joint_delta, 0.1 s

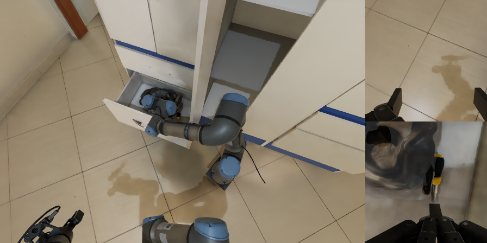R joints -72 -107 -105 -77 76 75, 504 -352 141, -23 -34 -91, -78 -49 38, 1. L joints -45 -53 -111 -84 71 40, 372 371 475, 49 2 -87, 2 -100 -1, 88. Camera 81 4 1301, 27 -30 -91, -74 -67 0

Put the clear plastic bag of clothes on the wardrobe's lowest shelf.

R499487490523507497499
